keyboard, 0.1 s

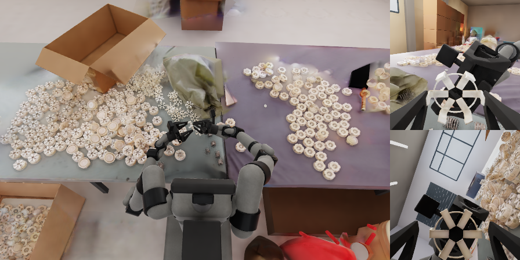R -3 1045 677, -96 -24 13, -17 90 41, 77. L -31 1049 663, 89 -17 42, 41 -7 -91, 59. Camera 1233, 0 85 52, 100 0 0

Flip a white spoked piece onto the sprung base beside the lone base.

R> a2 s1 L> x6
